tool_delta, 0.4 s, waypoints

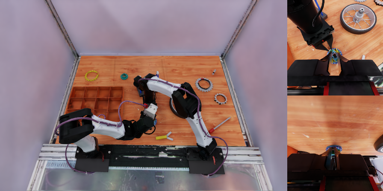R 22 912 417, 3 98 -18, 100 -2 7, 11. L 29 872 372, 46 44 77, 86 1 -52, 20. Camera 936, -2 86 51, 100 2 0

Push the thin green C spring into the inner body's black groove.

R497512507494505501489 L500498501500500500480
